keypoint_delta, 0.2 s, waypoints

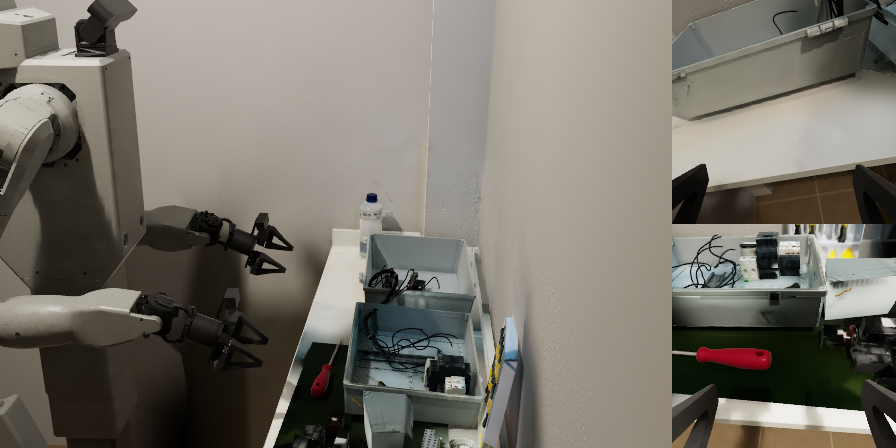R -153 765 1359, 93 36 -3, -4 2 -100, 90. L -131 768 1843, 93 35 -6, -18 29 -94, 89. Base. Camera 897, 0 34 94, 100 0 0

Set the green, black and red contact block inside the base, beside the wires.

R500500500500500495500500504 L500500500499501496501499504 B505492500
